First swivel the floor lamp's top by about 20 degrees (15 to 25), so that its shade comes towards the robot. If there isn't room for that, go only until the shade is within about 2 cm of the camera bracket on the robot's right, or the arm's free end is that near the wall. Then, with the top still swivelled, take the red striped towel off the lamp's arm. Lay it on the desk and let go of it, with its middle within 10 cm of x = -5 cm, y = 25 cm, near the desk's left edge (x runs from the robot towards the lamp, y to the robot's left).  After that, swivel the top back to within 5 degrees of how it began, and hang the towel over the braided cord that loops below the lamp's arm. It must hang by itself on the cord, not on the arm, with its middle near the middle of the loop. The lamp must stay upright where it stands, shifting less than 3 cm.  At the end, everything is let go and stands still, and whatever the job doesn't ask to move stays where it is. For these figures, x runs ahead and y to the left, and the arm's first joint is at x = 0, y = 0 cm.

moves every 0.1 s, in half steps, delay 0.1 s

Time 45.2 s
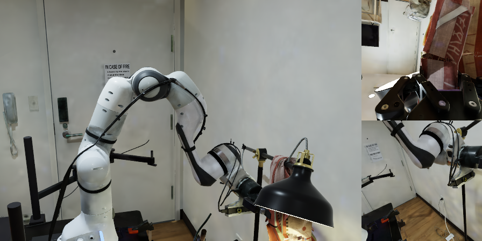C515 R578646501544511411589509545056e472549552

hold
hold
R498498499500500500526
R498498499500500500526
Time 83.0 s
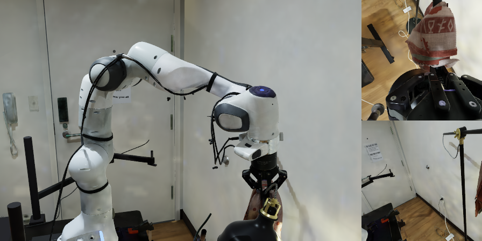C515 R565630498514597518597490477016e450537534

R482498503500508500490
R488498502
R492498500
R496498499
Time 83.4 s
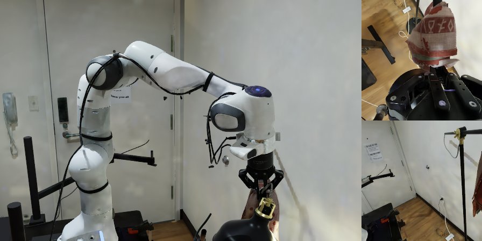C515 R563630499514597518596490474016e447536534

hold
hold
hold
hold
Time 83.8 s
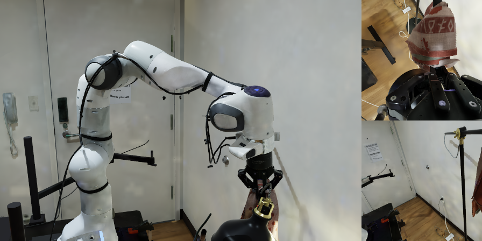C515 R562630499515597518596491474016e447536534

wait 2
R502496499
R502498499
R502498499
R502498499499500498533
R502498499499500498533
R502498499499500498532
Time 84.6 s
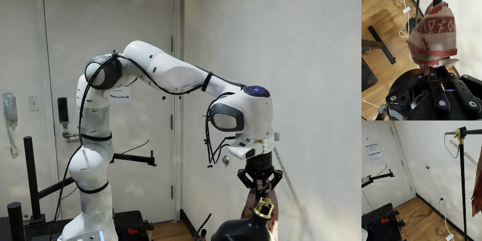C515 R562629498515597517596490473021e447536534

R500500513502498501523
R501500523502496501514
R501500523502496501505
R500500521
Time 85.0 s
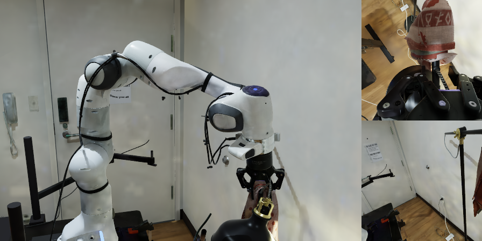C515 R563629496516597516595489472049e447536534

R500500515
R498498507
R497498503
R496498501
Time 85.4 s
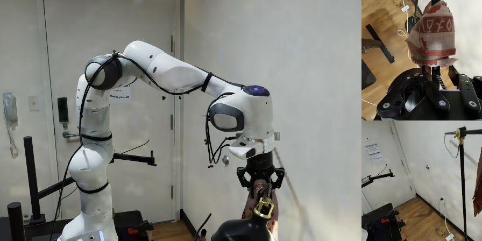C515 R563629498515597516596489474049e447536534

R496498501
hold
R498470501
R500442500
R500418500
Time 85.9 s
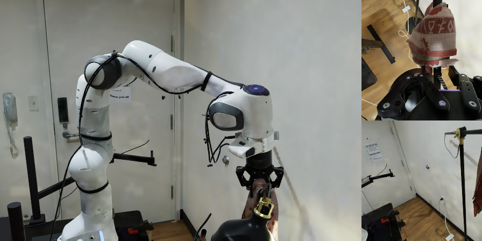C515 R562628499515597517596490474049e446536534

R502402499
R498410515489498505500
R493424531480496510500
R490448557469492514500
